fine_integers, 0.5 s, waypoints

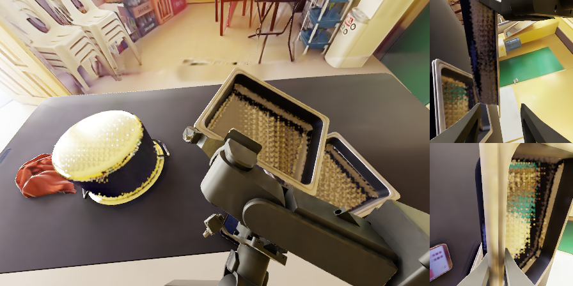R 532 -70 222, 72 -18 -67, 53 -49 69, 11. L 404 -134 199, 88 -47 4, -18 -25 95, 43. Camera 322 -28 564, 55 3 -84, 0 -100 -3
53165,-6986,22207,21788,11520,8092,1122,40439,-13364,19935,15141,6164,10920,4265

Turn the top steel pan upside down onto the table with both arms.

54328,-5146,23051,21792,11244,8160,0,41084,-14357,19346,15148,6140,10980,4388
